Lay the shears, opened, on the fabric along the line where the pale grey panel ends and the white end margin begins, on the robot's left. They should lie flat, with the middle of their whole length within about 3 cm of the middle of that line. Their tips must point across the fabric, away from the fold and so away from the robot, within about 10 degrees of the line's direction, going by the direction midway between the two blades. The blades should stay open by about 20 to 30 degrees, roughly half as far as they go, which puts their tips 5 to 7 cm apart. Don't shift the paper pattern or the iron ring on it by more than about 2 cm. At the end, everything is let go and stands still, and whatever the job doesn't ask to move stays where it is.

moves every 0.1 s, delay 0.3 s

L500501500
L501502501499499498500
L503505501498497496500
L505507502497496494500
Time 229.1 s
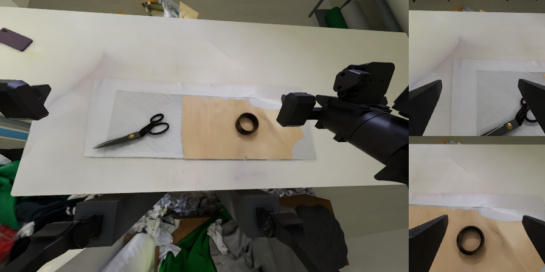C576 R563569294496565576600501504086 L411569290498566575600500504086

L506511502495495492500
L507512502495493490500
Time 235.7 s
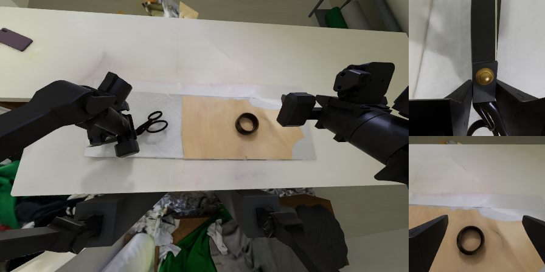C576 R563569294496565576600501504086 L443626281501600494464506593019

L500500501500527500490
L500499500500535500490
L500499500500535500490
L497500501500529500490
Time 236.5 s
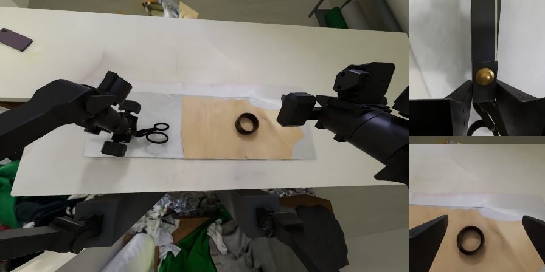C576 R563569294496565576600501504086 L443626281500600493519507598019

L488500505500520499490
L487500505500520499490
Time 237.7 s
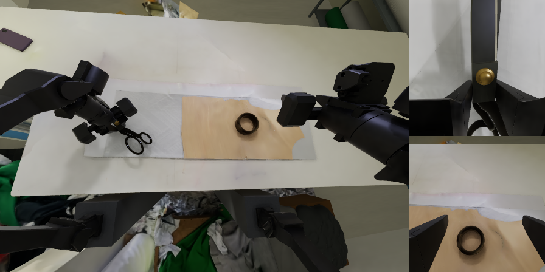C576 R563569294496565576600501504086 L429625286499600494578505563019

L490500504500513500490
L490501504500513500490
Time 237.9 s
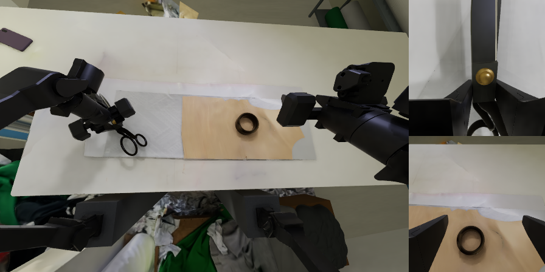C576 R563569294496565576600501504086 L427625286498600494583505555019

L489501505500515500490
L491501504500513500490
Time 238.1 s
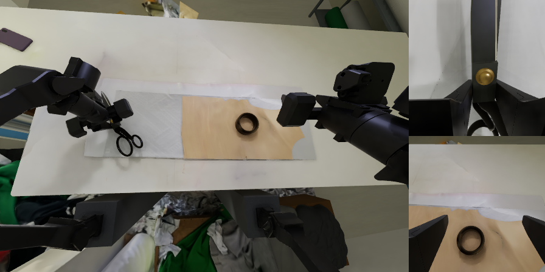C576 R563569294496565576600501504086 L424626287498600494589504546019

L491501504500513500490
L490502504500516500490
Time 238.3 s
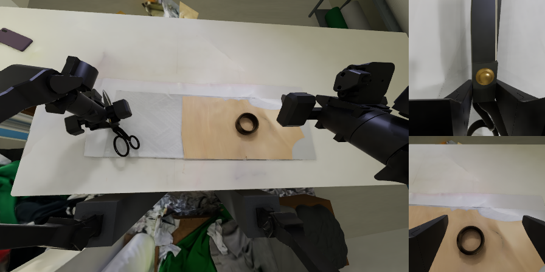C576 R563569294496565576600501504086 L422626288498600494592504538019

L491502503500513500490
L491503503500514500490
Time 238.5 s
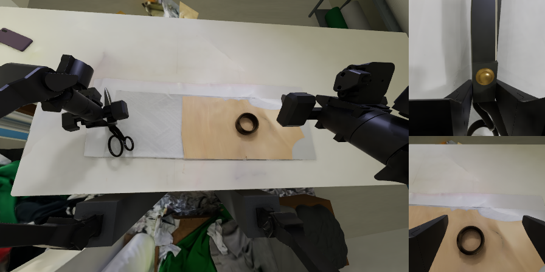C576 R563569294496565576600501504086 L420626289498600495596503529019

L490504505500517500490
L492503503500512500490
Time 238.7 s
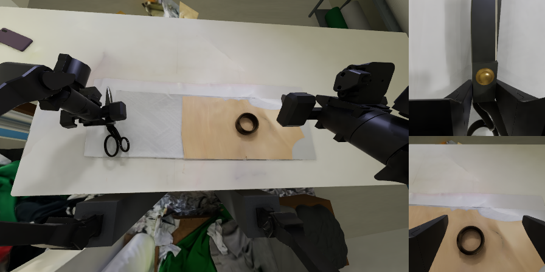C576 R563569294496565576600501504086 L417626290498600495598503519019

L493504503500513500490
L491505504500516500490
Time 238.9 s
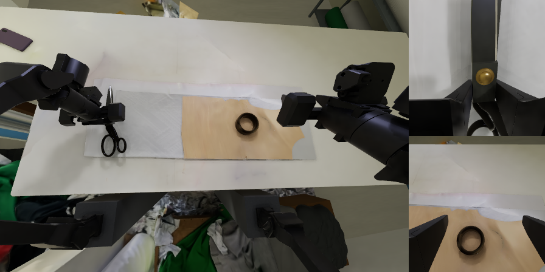C576 R563569294496565576600501504086 L416627290498600495599502510019

L490507504500520500490
L491507503500520500490
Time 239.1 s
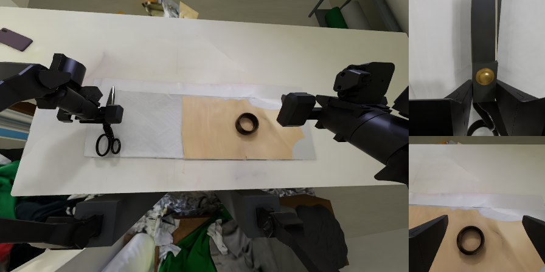C576 R563569294496565576600501504086 L414628291498600495600502501019

L495505502500513500490
L498506501499505500490
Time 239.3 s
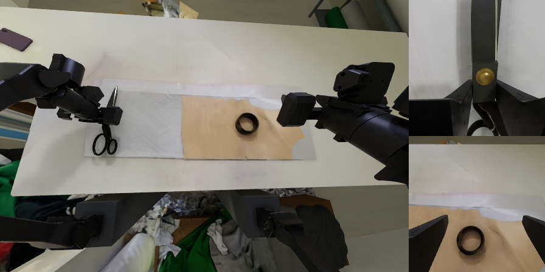C576 R563569294496565576600501504086 L412629292498600496599501488019

L500506500
L501506500
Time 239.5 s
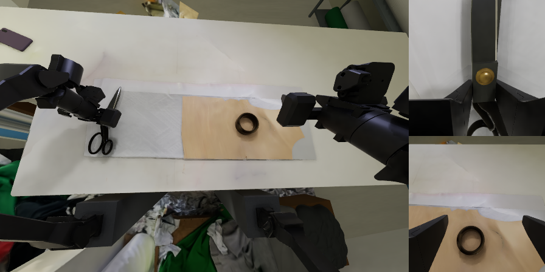C576 R563569294496565576600501504086 L410630293498600496597501476019

L500504499
L500502499500500500522
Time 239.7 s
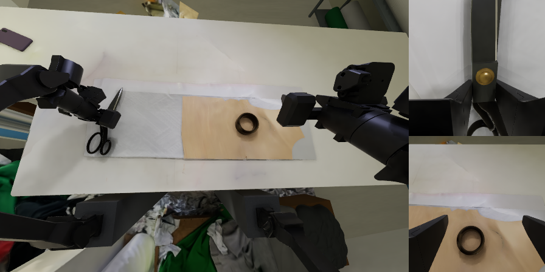C576 R563569294496565576600501504086 L410632293498600496596501473019

L500501499500500500522
L500500499500500500521
